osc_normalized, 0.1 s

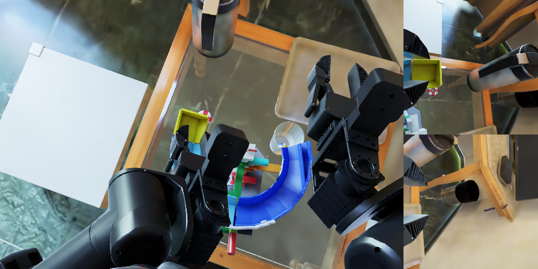R 455 -114 436, 84 10 -53, 4 -99 -12, 40. L 307 75 299, 63 27 -73, 5 -95 -31, 31. Camera 172 16 1086, 18 6 -98, 31 -95 0

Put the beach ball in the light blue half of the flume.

[-0.002, -0.134, -0.052, -0.054, 0.018, -0.012, 0.16, 0.000, 0.000, 0.000, 0.000, 0.000, 0.000, 0.33]
